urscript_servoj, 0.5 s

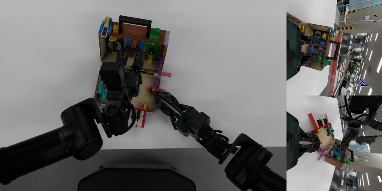R joints -24 -49 70 -93 -41 -15 -3, 448 -57 36, 65 69 -31, 73 -69 1, 0. L joints -46 32 -81 -97 74 -9 56, 577 23 117, 90 -14 -41, -6 -98 20, 19. Camera 303 -1 843, 17 -1 -98, 2 -100 2
servoj([-0.4149, -0.8619, 1.2156, -1.6236, -0.7166, -0.2576, -0.0594]) # right
rq_move(255) # right
servoj([-0.8098, 0.5506, -1.4128, -1.6950, 1.2858, -0.1553, 0.9710]) # left
rq_move(203) # left

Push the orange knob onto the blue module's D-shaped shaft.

servoj([-0.4100, -0.8641, 1.2223, -1.6177, -0.7175, -0.2438, -0.0612]) # right
servoj([-0.8148, 0.5417, -1.4110, -1.6742, 1.2918, -0.1515, 0.9599]) # left
rq_move(255) # left
